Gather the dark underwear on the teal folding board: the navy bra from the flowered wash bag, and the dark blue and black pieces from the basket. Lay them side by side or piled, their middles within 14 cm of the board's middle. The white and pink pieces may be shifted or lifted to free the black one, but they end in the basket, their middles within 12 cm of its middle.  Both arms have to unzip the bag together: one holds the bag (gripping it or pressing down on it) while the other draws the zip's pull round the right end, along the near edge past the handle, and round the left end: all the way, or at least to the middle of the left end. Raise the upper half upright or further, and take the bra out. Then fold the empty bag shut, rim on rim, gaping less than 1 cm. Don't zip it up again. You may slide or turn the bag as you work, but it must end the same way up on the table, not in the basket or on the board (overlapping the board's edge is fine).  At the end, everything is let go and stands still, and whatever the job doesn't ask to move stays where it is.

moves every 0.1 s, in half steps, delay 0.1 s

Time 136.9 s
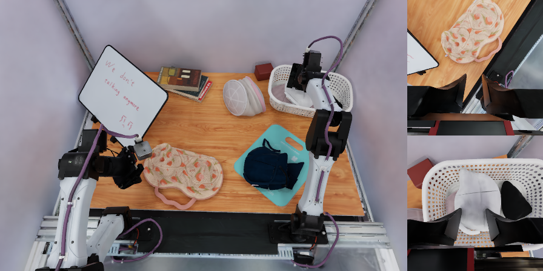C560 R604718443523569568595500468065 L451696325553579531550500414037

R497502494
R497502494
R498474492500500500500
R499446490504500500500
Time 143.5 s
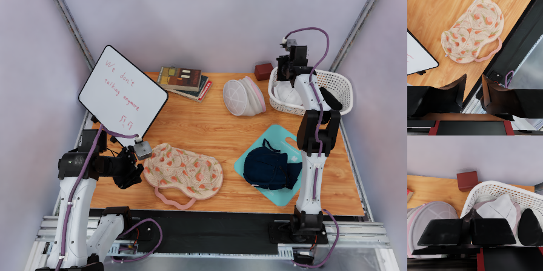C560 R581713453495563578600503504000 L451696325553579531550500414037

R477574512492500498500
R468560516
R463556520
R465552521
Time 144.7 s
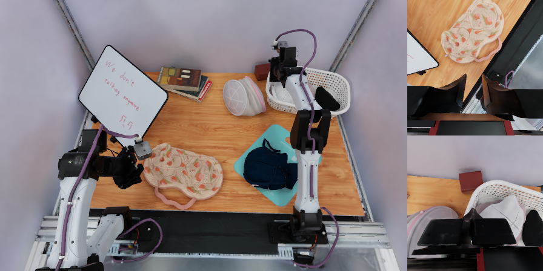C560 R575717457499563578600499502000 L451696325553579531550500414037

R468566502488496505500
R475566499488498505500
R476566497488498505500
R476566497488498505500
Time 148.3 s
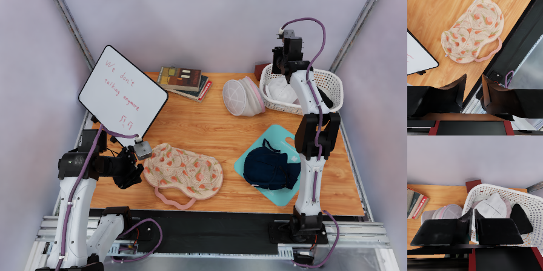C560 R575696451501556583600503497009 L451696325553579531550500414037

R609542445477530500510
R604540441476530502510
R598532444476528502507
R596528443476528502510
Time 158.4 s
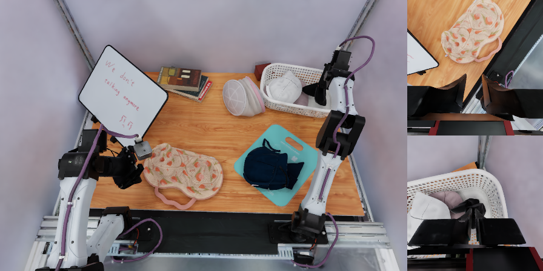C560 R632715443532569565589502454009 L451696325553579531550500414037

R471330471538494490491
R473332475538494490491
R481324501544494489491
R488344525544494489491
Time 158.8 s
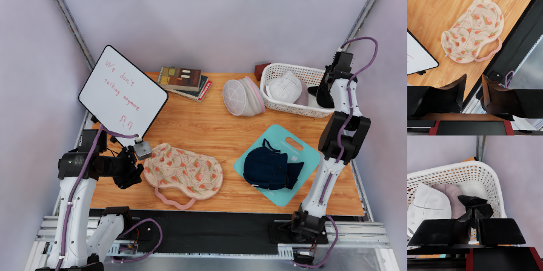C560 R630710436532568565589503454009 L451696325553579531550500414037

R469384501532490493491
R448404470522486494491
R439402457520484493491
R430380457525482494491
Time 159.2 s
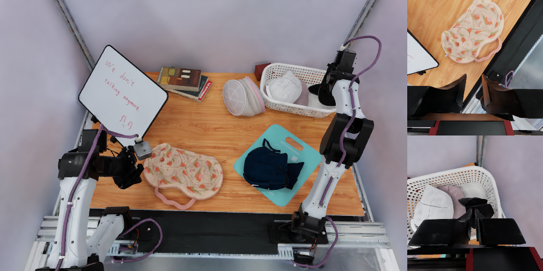C560 R629708432533567567589503454009 L451696325553579531550500414037

R441370486533482491491
R431384483530480492491
R426404475525478494491
R418420459519476495491
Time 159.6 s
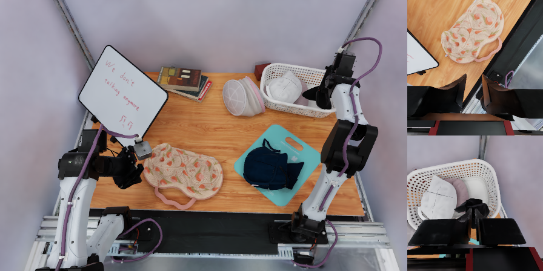C560 R622702425531566569590503457009 L451696325553579531550500414037

R411420450517474494491
R410420447516474496491
R410424445516474496491
R410432445515474497491
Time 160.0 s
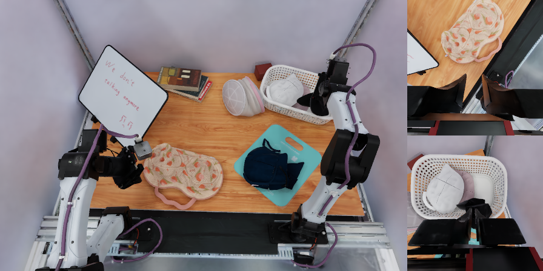C560 R613701415527567569593501462009 L451696325553579531550500414037

R412442441513474498491
R412456441510474499491
R414468440507474500491
R420474443507474500491
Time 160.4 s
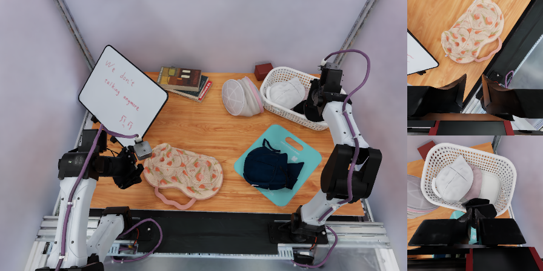C560 R603700405523567570595500469009 L451696325553579531550500414037

R422482447506474501491
R424490448506474501491
R430492454508476502491
R430502454505476503491
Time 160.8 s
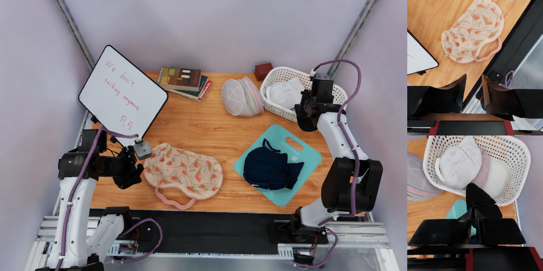C560 R594704396518571568597499476009 L451696325553579531550500414037

R433502461507476504491
R435500464509476505491
R447486480511478504491
R451478489516480505491
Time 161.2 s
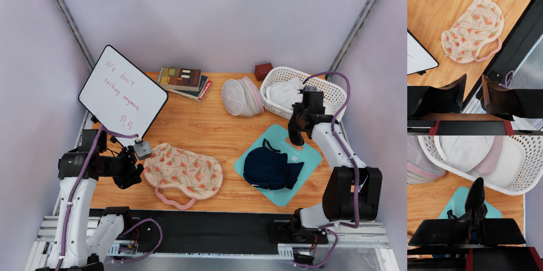C560 R587713386513576563598498483009 L451696325553579531550500414037

R453470498519482504491
R456474495517482503491
R457472498519482504491
R463468504519484504491
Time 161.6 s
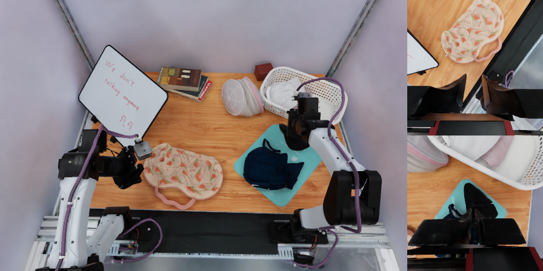C560 R583716382509578562599498487009 L451696325553579531550500414037

R465466505519486504491
R464462509520486505491
R465464508520486505491
R465468505519486504491
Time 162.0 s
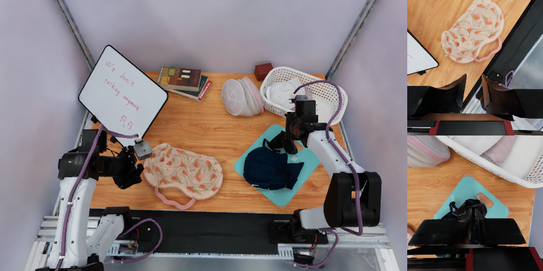C560 R582718380508578561599498489009 L451696325553579531550500414037

R467468504518486506491
R470466508516488505491
R474466508516488505491
R473466510516488505491
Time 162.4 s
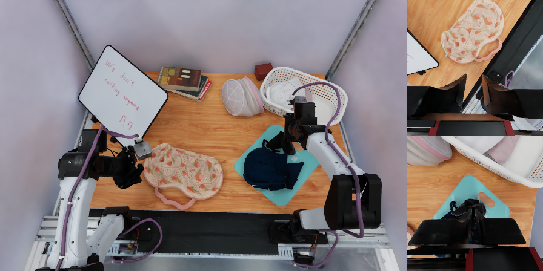C560 R581718380507578562599498490009 L451696325553579531550500414037

R473466510516488505491
R473466510516488505491
R478468510514490504491
R485474510512492503491
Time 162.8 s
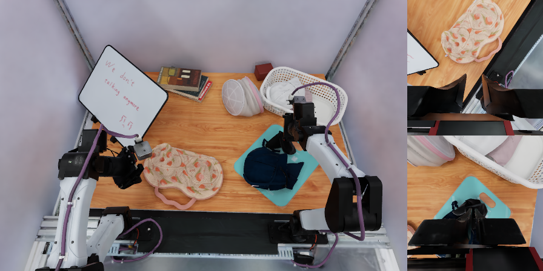C560 R579716380506576564600499492009 L451696325553579531550500414037

R493486508508496502491
R499494506
hold
hold
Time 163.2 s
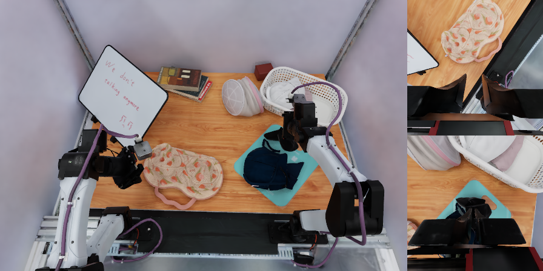C560 R577714381503573568600501495009 L451696325553579531550500414037

hold
hold
hold
hold
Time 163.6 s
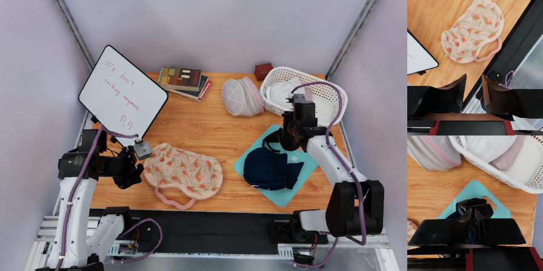C560 R577714381502573568600501495009 L451696325553579531550500414037

hold
hold
hold
hold
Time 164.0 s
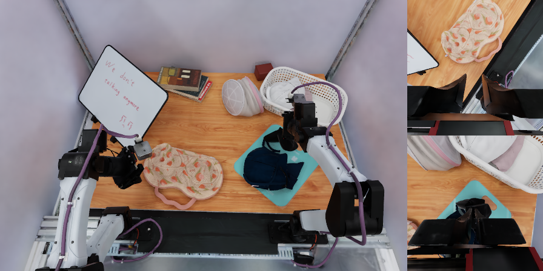C560 R577714381502573568600501495009 L451696325553579531550500414037

hold
hold
hold
hold
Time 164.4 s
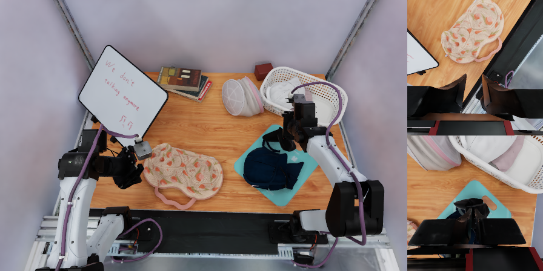C560 R577714381502573568600501495009 L451696325553579531550500414037

hold
hold
hold
hold
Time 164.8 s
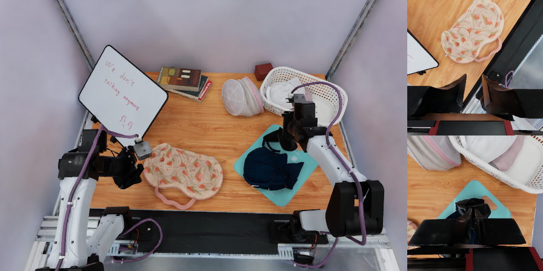C560 R577714381502573568600501495009 L451696325553579531550500414037

hold
hold
hold
hold
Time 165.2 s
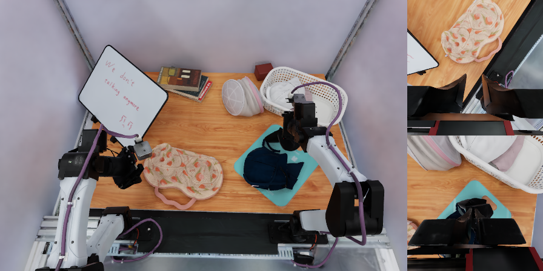C560 R577714381502573568600501495009 L451696325553579531550500414037

hold
hold
hold
hold
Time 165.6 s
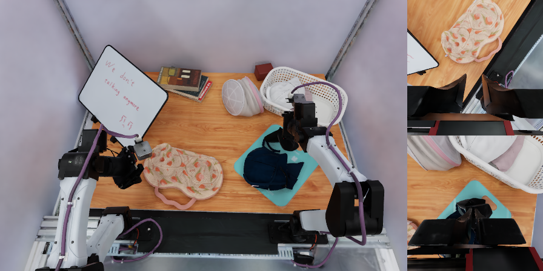C560 R577714381502573568600501495009 L451696325553579531550500414037

hold
hold
hold
hold
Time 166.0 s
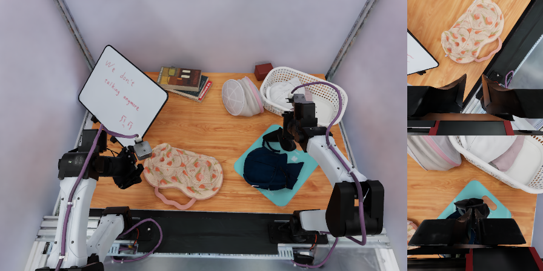C560 R577714381502573568600501495009 L451696325553579531550500414037

hold
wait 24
R501530498
R502556497
R502564497
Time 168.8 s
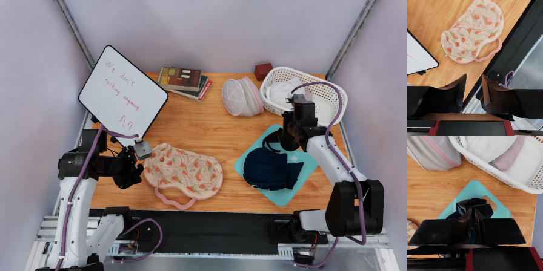C560 R577715381502573568600501495009 L451696325553579531550500414037

R502572489498500499491
R501558494500500500491
R501550494
R502546489
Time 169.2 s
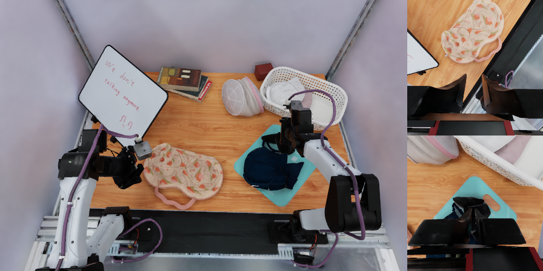C560 R577722381502573568600501495009 L451696325553579531550500414037

R502550480494500499491
R501556470488500500491
R501562466484500500491
R502568462482500499491
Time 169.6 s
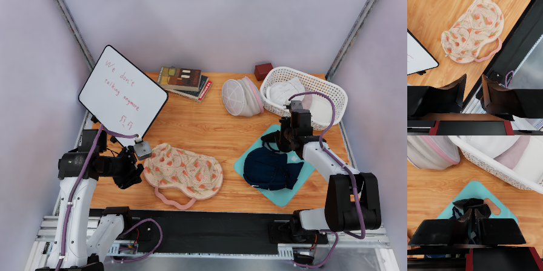C560 R577723383502569572600502496009 L451696325553579531550500414037

R502574457479500500491
R503578451478500498491
R504582446473500498491
R503582444472500497491
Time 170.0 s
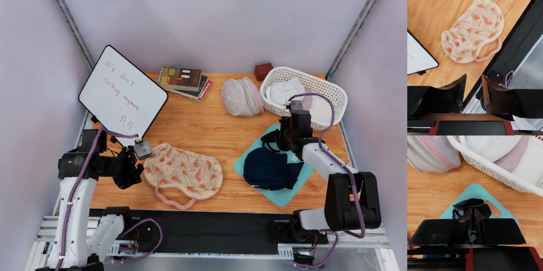C560 R577723384502566575600502496009 L451696325553579531550500414037

R504582442469500498491
R505582440469500498491
R506582439469502498491
R504582438469502498491
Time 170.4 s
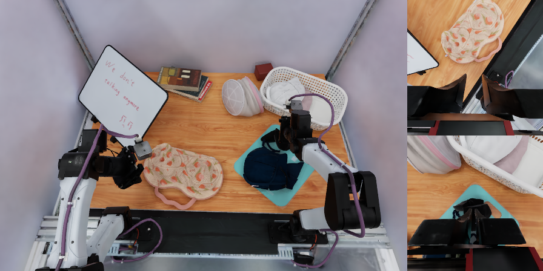C560 R577723385501566575600503496009 L451696325553579531550500414037

R504582438467500497491
R507582437467502497491
R507582437467502497491
R507582437467502497491
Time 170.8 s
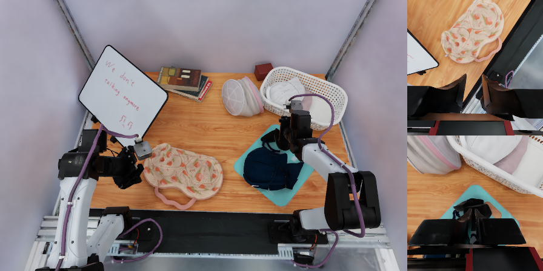C560 R577723385501565576600503496009 L451696325553579531550500414037

R509580438467500497491
R507580437465500496491
R507580437465500496491
R505580436465500496491
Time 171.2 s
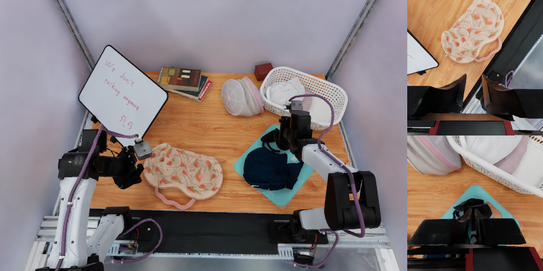C560 R577723385501565576600503496009 L451696325553579531550500414037

R507580437465500496491
R500500500500500500491
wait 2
R500506496
R500506496
R502496489
R502486480
R507488460494500499491
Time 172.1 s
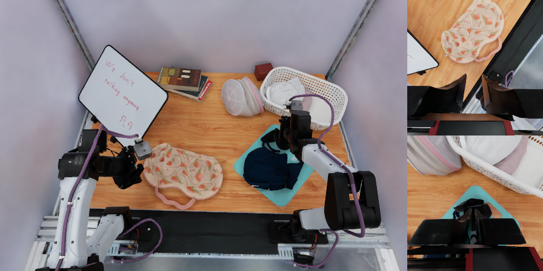C560 R577722385501564577600503496009 L451696325553579531550500414037

R512490444492500498491
R511494451492500498491
R510502455495500497491
R512508463495500497491
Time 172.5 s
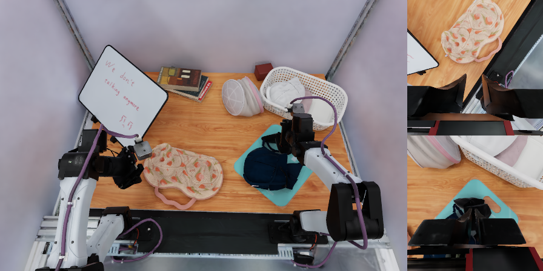C560 R577722379501568574600503496009 L451696325553579531550500414037

R513512466
R515510467
R513512470
R512514472
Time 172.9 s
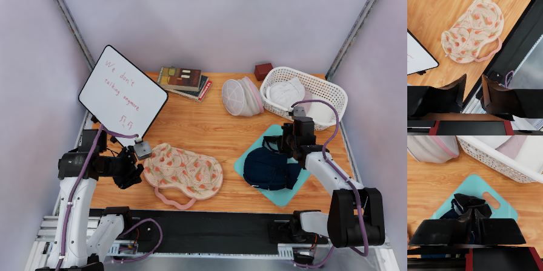C560 R578723376502568573600502495009 L451696325553579531550500414037

R509516473
R511518474
R509512480
R508498491
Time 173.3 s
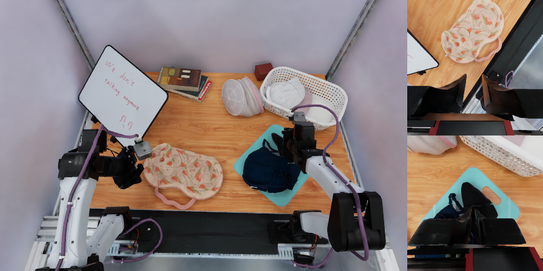C560 R579726372502570571600502495009 L451696325553579531550500414037

R505492496
R506492497
R506492497
R505492499
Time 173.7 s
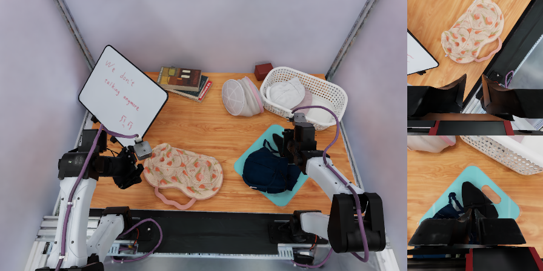C560 R579727372502570571600502495009 L451696325553579531550500414037

R505492499
R503492502
R501494503
R500496504
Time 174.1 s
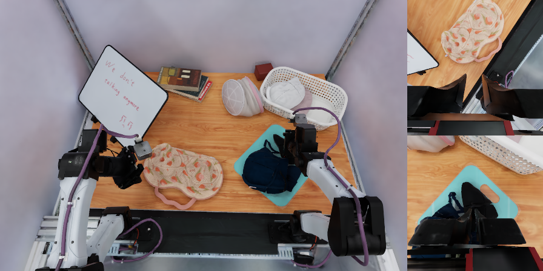C560 R580726371503570572600501495009 L451696325553579531550500414037

R498496503
R498496503
R498496503
R498496503
R498496503
R498496503
R498496503
R498498503
R498498503
hold
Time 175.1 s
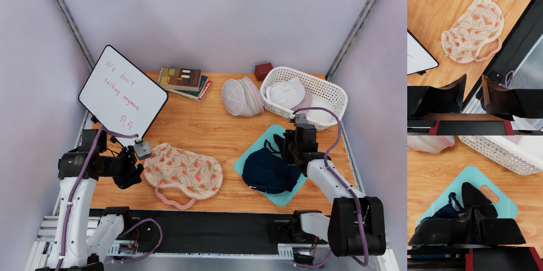C560 R580726371503569572600501495009 L451696325553579531550500414037

hold
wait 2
R500510496
R500522493
R501522491497500501540
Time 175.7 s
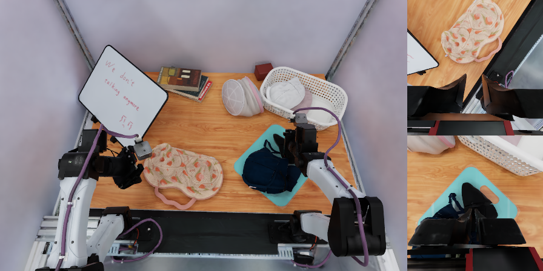C560 R580726371503568573600501495009 L451696325553579531550500414037

R500516493496500500540
R501514491494500499536
R500512493
R501510494
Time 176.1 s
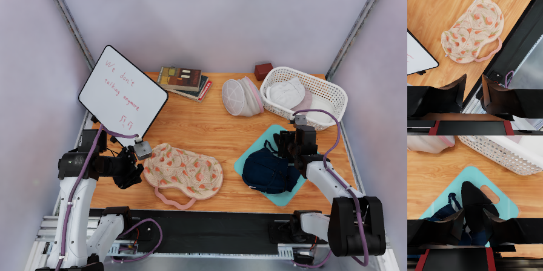C560 R580727371503568574600501495048 L451696325553579531550500414037

R501510494
R501510494
R501510494
R501480491
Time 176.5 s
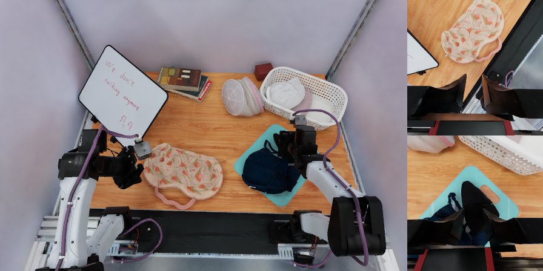C560 R580727371503568573600501495049 L451696325553579531550500414037

R500446488
R501418494
R503390506506500501500
R523418532509508501509
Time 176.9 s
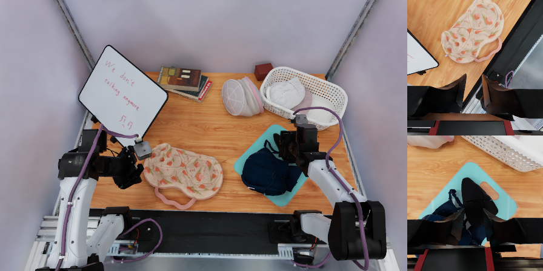C560 R580723369503571571600501495049 L451696325553579531550500414037

R540462547507516500509
R542492543503516499507
R545502557507518500510
R549486575517518498510
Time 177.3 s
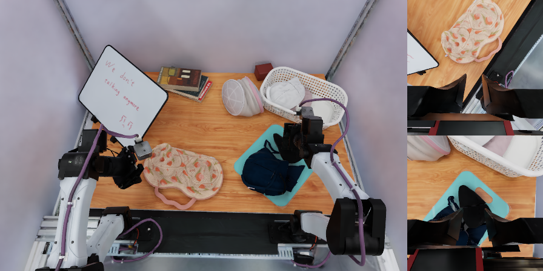C560 R584720373507572569600501490059 L451696325553579531550500414037

R550472585524520498507
R557472596527522497510
R561472598528524496510
R556470593525524496507
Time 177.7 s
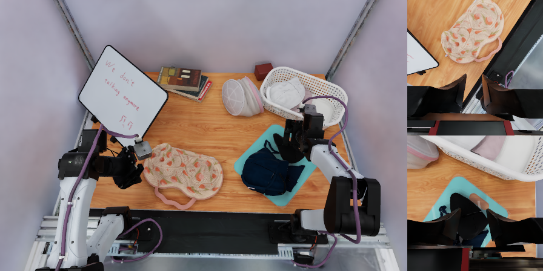C560 R590725380511571569599501483072 L451696325553579531550500414037

R553480584525522496500
R544486572523518497500
R539490564523514497500
R532482551520512498500
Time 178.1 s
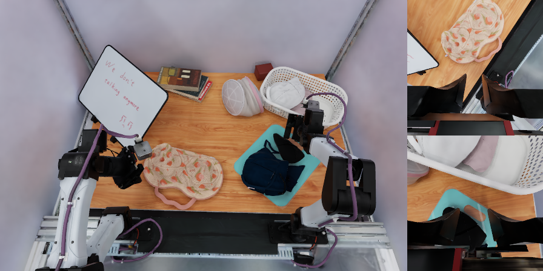C560 R595729389517569570597501476076 L451696325553579531550500414037

R525478547521510496500
R523476544519508495500
R522484538516508496500
R520490533514506496500
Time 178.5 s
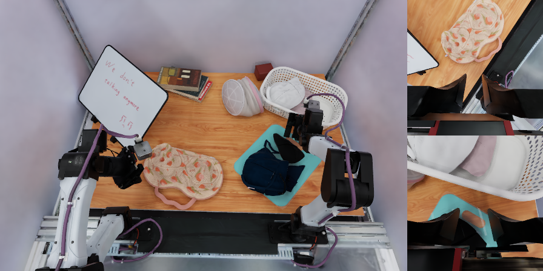C560 R597731392518567572597501475076 L451696325553579531550500414037

R521490528513506498500
R521490528513506498500
R520492526511506497500
R516494524511506497500
